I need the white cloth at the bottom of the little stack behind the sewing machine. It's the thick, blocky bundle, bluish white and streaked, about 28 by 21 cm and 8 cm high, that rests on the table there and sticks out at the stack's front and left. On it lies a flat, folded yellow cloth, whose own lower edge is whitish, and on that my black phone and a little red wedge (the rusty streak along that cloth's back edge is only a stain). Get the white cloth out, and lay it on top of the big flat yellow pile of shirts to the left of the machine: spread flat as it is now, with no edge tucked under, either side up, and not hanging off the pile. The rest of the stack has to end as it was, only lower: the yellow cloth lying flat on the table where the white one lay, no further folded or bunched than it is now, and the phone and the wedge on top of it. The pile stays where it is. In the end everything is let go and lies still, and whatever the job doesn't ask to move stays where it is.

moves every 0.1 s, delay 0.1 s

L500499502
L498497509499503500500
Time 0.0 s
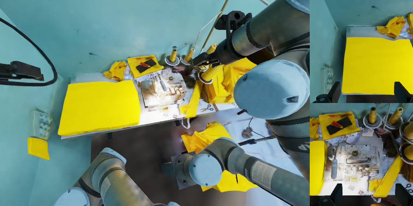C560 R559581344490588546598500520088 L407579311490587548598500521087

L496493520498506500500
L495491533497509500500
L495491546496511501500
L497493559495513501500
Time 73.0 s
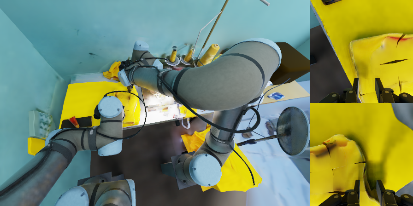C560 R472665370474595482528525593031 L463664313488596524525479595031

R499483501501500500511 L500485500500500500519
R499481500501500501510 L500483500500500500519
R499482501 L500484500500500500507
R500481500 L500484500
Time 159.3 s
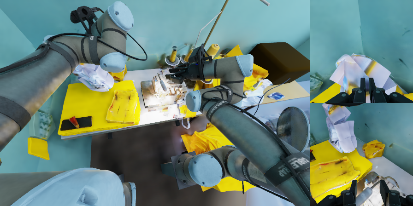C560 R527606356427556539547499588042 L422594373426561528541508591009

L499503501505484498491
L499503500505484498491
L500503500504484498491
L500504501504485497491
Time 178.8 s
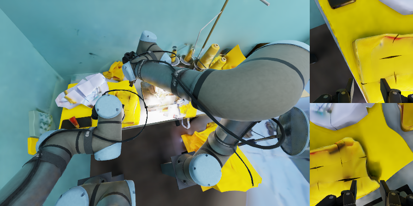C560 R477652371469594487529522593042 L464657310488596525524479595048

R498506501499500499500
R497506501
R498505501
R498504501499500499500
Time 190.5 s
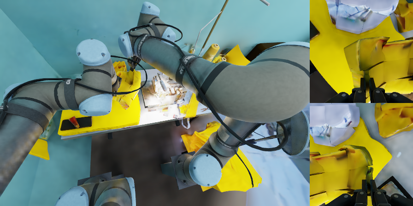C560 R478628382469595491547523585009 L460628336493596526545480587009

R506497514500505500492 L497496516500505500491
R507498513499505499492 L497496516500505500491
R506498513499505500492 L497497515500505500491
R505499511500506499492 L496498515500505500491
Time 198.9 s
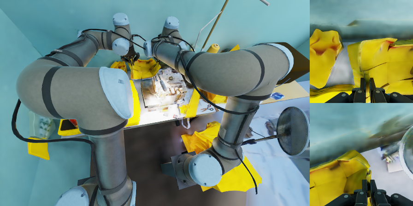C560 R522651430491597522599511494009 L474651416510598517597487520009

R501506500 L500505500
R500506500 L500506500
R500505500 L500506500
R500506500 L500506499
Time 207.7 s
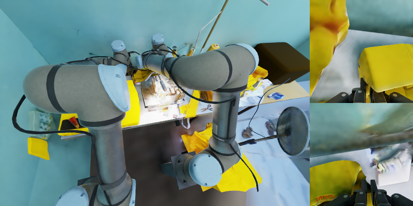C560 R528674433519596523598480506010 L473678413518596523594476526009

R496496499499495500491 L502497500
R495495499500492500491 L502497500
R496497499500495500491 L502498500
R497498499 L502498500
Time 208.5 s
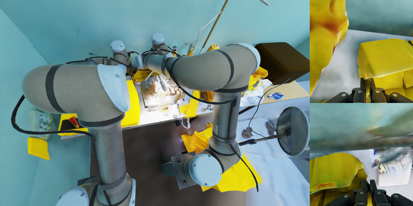C560 R528673433517596523597479513009 L473678413518596523594476526009

R498500499 L502497501
R498500499 L502498500
R498500499 L502498501
R498500499 L502498501
R498500499 L502497501
R498500499 L502497501
R498500499 L502498501
R498500499 L502498501
R498500499500500500518 L502498501501501500519
R498500499500500500518 L502498501501501500519
R498500499500500500518 L502498501501501500519
R500499500500500500507 L501498500500500500509
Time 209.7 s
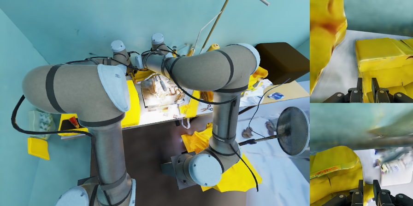C560 R527673433517596523597479513027 L473678413518596523594476525028

L501498500
hold
L500498501
hold
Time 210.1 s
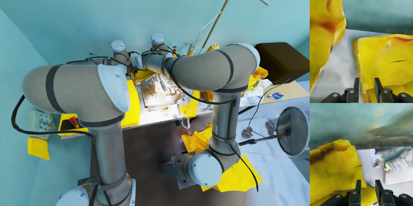C560 R527673433517596523597479513027 L473678413518596523594476525028

hold
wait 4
R499494500 L499494500
R498488499 L499489500
R498487499 L499488499
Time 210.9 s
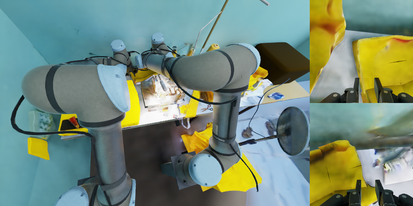C560 R527671433517596523597479513027 L473675413518596523594476525028

R498488499500500500505 L498490499
R498487498500500500505 L498491499
R497484498500500500505 L497490499
R497484497 L498489499
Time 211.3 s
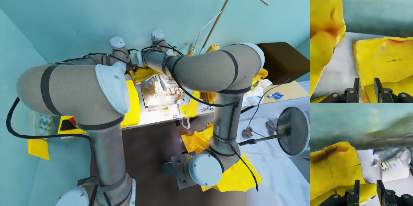C560 R526666432517596523597479513032 L473672413518596523594476525028

R498489498 L498492499
R498489498 L498491499500500500506
R498487498 L497490498500500500506
R498484497 L496486497500500500506
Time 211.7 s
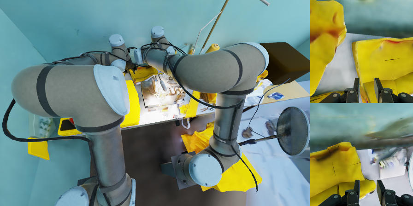C560 R526661431517596523597479513032 L473668412518596523594476525034

R498484496 L496486497
R498484496 L496486497
R497484496 L497486497
R498489498 L498490498
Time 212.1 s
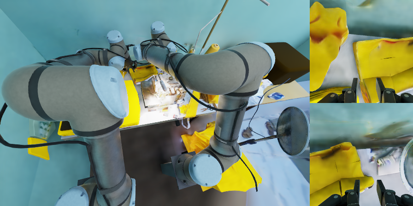C560 R525655430517596523597479513032 L472663411518596523594476525034

R499496499 L498493499
L498494499
L497492498
L498493498
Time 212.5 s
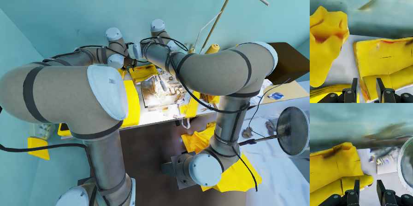C560 R525654430517596523597479513032 L471660411518596523594476525034

L498494499
L498495499
L498495499
L498496499
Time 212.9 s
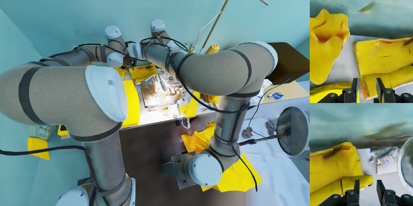C560 R525654430517596523597479513032 L471657410518596523594476525034

L498496499
L498496499
L498497499
L499498499
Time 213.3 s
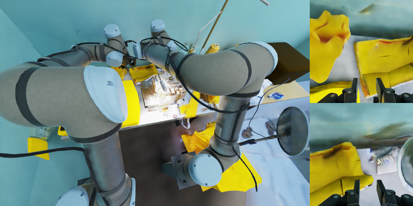C560 R525654430517596523597479513032 L470656410518596523594476525034

L499498499
L499497499
L499498499
L498498500
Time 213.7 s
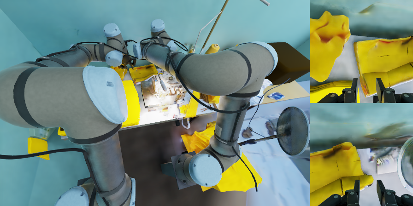C560 R525654430517596523597479513032 L470655410518596523594476525034

L498498500
L498497500
L499497499
L499498499
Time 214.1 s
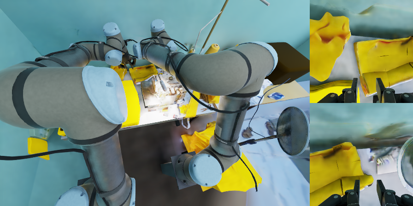C560 R525654430517596523597479513032 L470654410518596523594476525034

L499498499
hold
hold
hold
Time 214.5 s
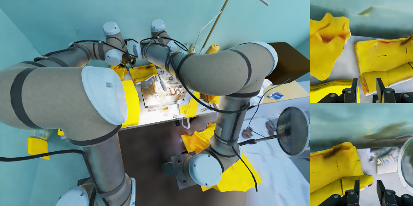C560 R525654430517596523597479513032 L470653409518596523594476525034

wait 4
R497502499499499501500 L498495497500502500500
R495505497497497502500 L497489495500503500500
R493508496496496503500 L496485493500504501500
R494509496496497503500 L496486493500504501500
R494508497496497503500 L496486494500504501500
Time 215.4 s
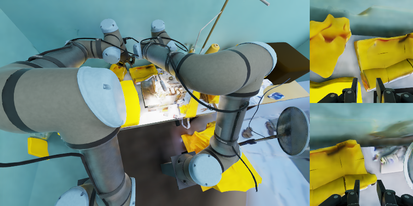C560 R523656428513597520597483518032 L469649407518596522595477521034

R494508497496497502500 L496485494500504501500
R494508497496497502500 L496485494500504501500
R495508496497497502500 L496486495501504501500
R494508496496497503500 L495488493501504500500
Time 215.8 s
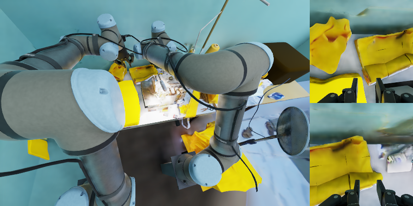C560 R520659427510598516597487522032 L467644405518596522596478516034

R494508496496497503500 L495489491500504500500
R493509496495497502500 L493490489500505501500
R493509496496496502500 L493490489500505501500
R493509496496496503500 L493490489500505501500
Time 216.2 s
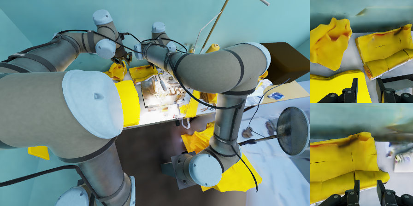C560 R518662425506599511596491527032 L465640402519596521597479510034

R493509496496496503500 L493490489500504501500
R494509496496497503500 L494490490500504501500
R496506498497498501500 L495494493
R497506498497498501500 L495497491500504501507
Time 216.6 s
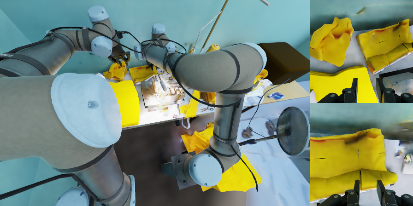C560 R516665424502600507595496531032 L463636398519596520598479505034

R497507498498498501500 L493498489500506501507
R496510497497498502500 L491497486500508501506
R497510497498498502500 L491497487500507501500
R497510497497498502500 L492497486500507501500
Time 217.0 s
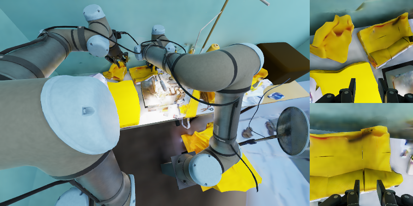C560 R514668423500600504594498533032 L460635394520596519598481497041

R497508497 L492497487500506501500
R498508498 L492499487500506501505
R499506498 L492500487500506501505
R500507498 L491501486500506501505
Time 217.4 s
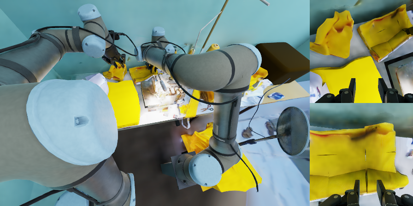C560 R514670422499600502594500534032 L457634390520596518598482489046

R500507498 L490500486500506501500
R500507498 L490501486500506501500
R500507498 L491500486500506501500
R500506498 L492501487500506501500
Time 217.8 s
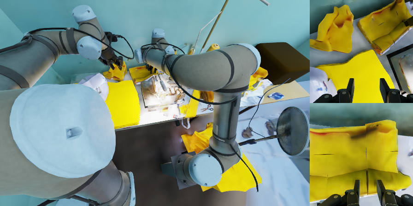C560 R514672421499600502594500534032 L454634385520597516597483482046

R500505498 L492501487500506502505
R501505497 L491501486500506502505
R501504496 L490501485500506501500
R501504496 L490501486500506501500
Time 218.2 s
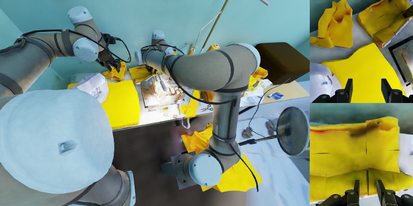C560 R514674420499600502594500534032 L450634380519597515595485474051

R501502497 L491501486500506501500
R501501497 L491501486500505501500
R501501497 L491501486500505501500
R500501497 L491501487500506501505
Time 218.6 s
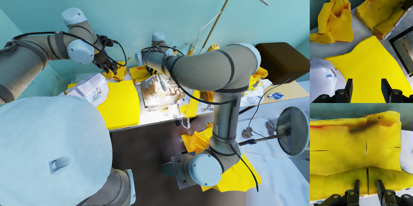C560 R515675419499600502594500534032 L447634375519597514594486467051

R500501498 L492501486500506501505
R500501497 L491501486500506501505
R501501497 L491501486500506501500
R501501497 L490501486500506501500
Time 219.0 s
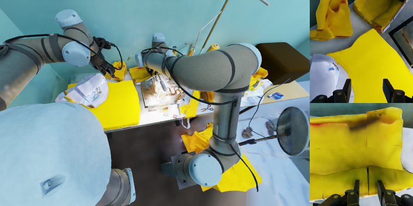C560 R515676418499600502594500534032 L444634370519597513591488460056

R501501498 L491501486500506501500
R500501498 L491501486500506501500
R500501498 L491501486500506501505
R500501498 L491501486500505501505
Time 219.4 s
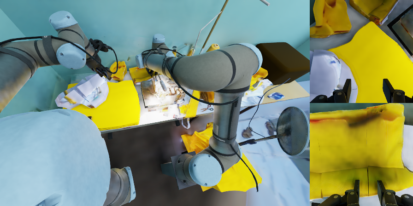C560 R515677417499600502594500534032 L441634365519598512588489453056

R501502498 L491501486500506501500
R500502499 L491501486500506501500
R500501499 L491501486500506501500
R500501499 L491501486500506501500
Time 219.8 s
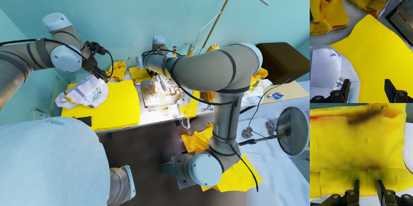C560 R515678417499600502594500534032 L437634360518598511584490447062

R501502498 L491501486500506501500
R500502498 L491501486500506502505
R500501499 L491501486500505502505
R500501499 L491501486500506501500
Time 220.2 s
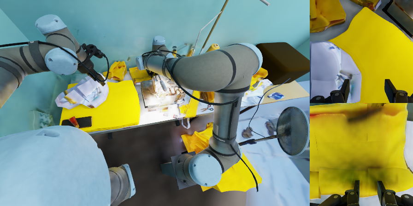C560 R516679416499600502594500534032 L434634355517598509580492440066

R500501499 L490501486500506501500
R500502499 L491501486500506501500
R500502500 L491501486500506501500
R500502500 L491501486500506501500
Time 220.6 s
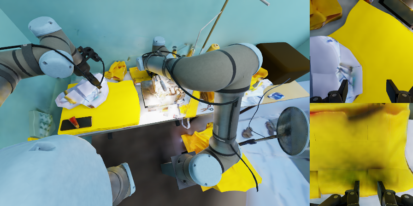C560 R516680416499600502594500534032 L431634350517598508575493435067

L491501486500506501505
L491501486499505501505
L491501486499506501500
L491501486500506501500
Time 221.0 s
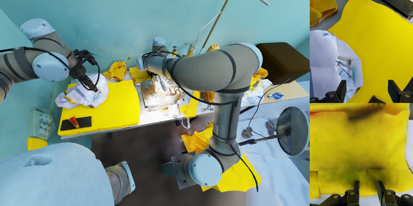C560 R516680416499600502594500534032 L427634345516598507570493429072

L491501485500506501500
L491501486500506501500
L491501486500506501500
L491502487500506501500
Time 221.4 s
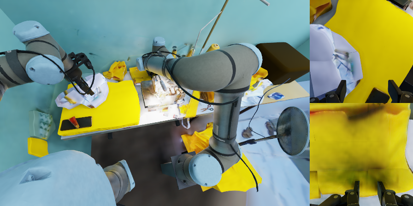C560 R516680416499600502594500534032 L424634340515599506564495424072

L491502486500506501500
L491503486500506501500
L491502485500506501500
L491502486500506501500
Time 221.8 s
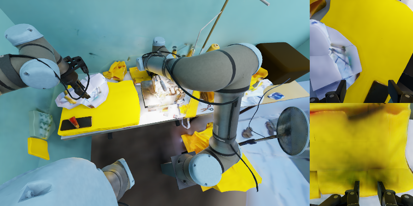C560 R516680416499600502594500534032 L421634335514599505559496419072

L491502486500506501500
L492502488500505501500
R500495500 L493504488500505501509
R500491501 L493506488500506501509
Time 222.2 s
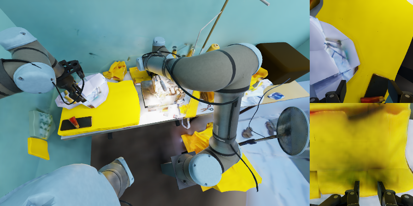C560 R516680416499600502594500534032 L418635331513599505553497415072

R500486501 L492508487500506501508
R499484503 L491508487500506501500
R500484503 L492508487500506501500
R500484503 L492507487500506501500
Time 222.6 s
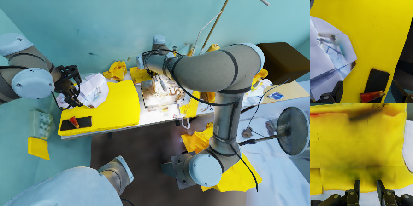C560 R516676416500600501594500534032 L415637326513599504546498411081

R501482503502500501500 L494508489500505501500
R501481504 L495508491500504501500
R501480504 L496509492500503501500
R501481504502500501500 L495509492500503501500
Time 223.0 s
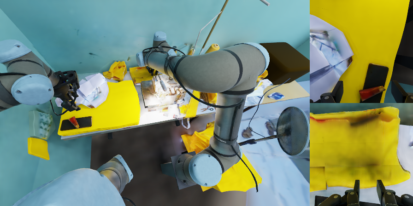C560 R516671417499600503594500534032 L413640323512599503541498409081

R502480504 L495510492500503501500
R502480504 L495510492500503501500
R502481504502500500500 L496510492500503500500
R501482504 L496509493
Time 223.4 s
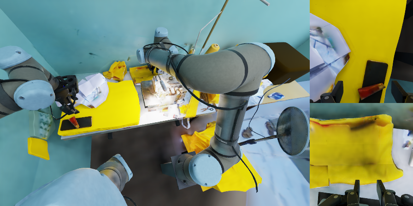C560 R517665418498600504594500535032 L411643320511599503537499407081

R502482504503500501500 L497510493500503500500
R501481503 L497511493500503501500
R502480503 L497512493500504501500
R502480503502500501500 L496512494
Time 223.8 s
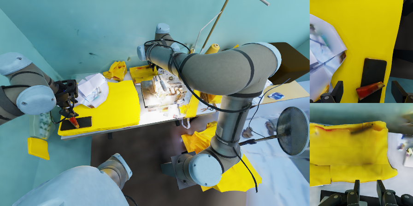C560 R517660418498600506594500535032 L410647317510599503534499406081

R502480504 L497512494500503500500
R501480504 L497512493500503500500
R501482503502500501500 L497512493499503501500
R501483503 L497511494499502501500
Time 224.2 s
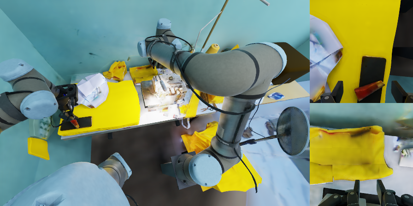C560 R518654419497600508594500535032 L409651315510599503530499405081

R501487502 L498508496
R501492502 L499508496500502500500
R501495501 L498509496
R500496501 L498510495500502500500
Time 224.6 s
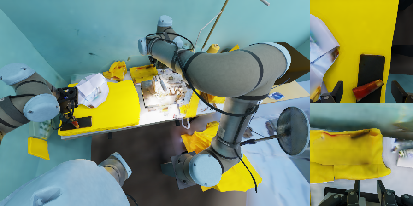C560 R518651420496600509594500535032 L408653314509600502528499404081

R500497501 L498509496500502500500
R500497501 L499508496
R500497501 L499507496500502500500
R500497501 L499506496
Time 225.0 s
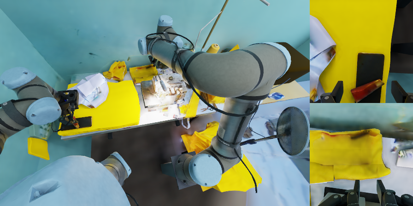C560 R518651420496600509594500535032 L407656312509600502526500403081

R500498501 L498506497
L499505498500501500500
L499506498
L500505497
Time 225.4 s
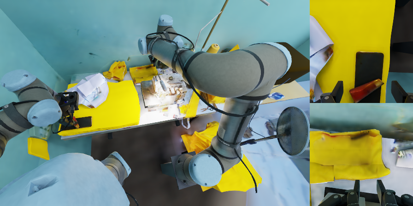C560 R518651420496599509594500535032 L407657311509600502524500403081

L499505497500501500500
L500504498
L499503499
L500503499
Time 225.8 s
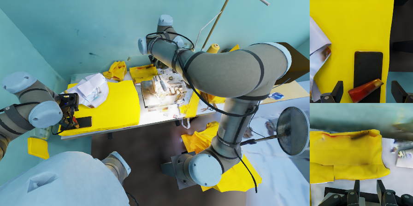C560 R518651420496599510594500535032 L406658311509600502524500403081

L500504498499501500500
L500504498
L499504498
L500504498
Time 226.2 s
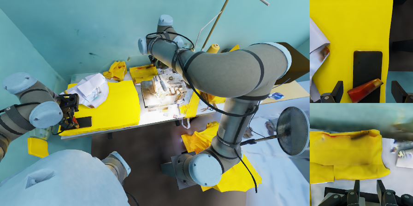C560 R518651420496599510594500535032 L406659310509600502523500403081

L500504498
L500504498500501500500
L499504498
L500504498
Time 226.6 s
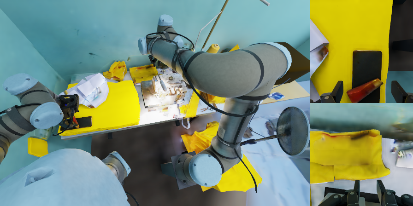C560 R518651420496599510594500535032 L406660310509600502522500402081

L500502499
hold
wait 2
R501495498
R503482492502501500500
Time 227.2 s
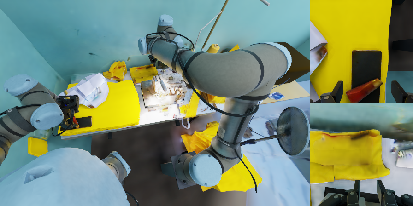C560 R518650420496599510594500535032 L406661310509600502522500402081

R507465483503501500500
R512448473505502500500
R516435464506502501500
R521427454507503501500
